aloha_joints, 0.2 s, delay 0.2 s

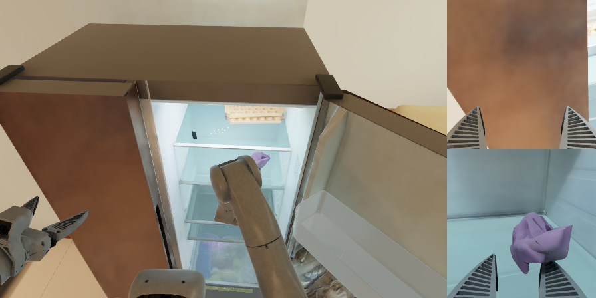R joints 89 20 -167 -124 -145 56 -6, 695 -206 20, 90 -26 -35, -28 -96 1, 65. L joints 129 14 -163 -150 -132 58 -21, 248 331 284, 93 0 -36, -11 -96 -26, 119. Camera -197 -103 851, 78 2 -63, 2 -100 0
[2.249, 0.239, -2.839, -2.626, -2.307, 1.013, -0.365, 0.99, 1.560, 0.349, -2.911, -2.159, -2.539, 0.979, -0.102, 0.54]

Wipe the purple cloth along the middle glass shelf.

[2.249, 0.239, -2.839, -2.626, -2.307, 1.013, -0.365, 0.99, 1.560, 0.349, -2.911, -2.159, -2.538, 0.979, -0.101, 0.78]
